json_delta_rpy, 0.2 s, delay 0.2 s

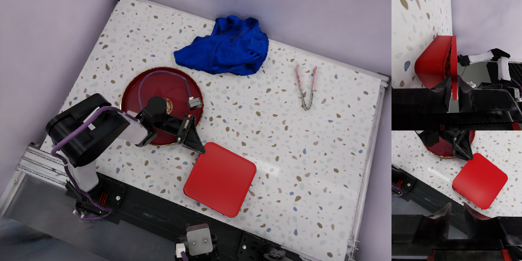R 40 -39 200, 71 41 -57, 51 -86 0, 32. L 242 13 79, -2 -100 -9, 0 -9 100, 14. Camera 153 0 757, 20 8 -98, 35 -94 0

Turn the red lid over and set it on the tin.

{"left": {"grip": 0.00}}
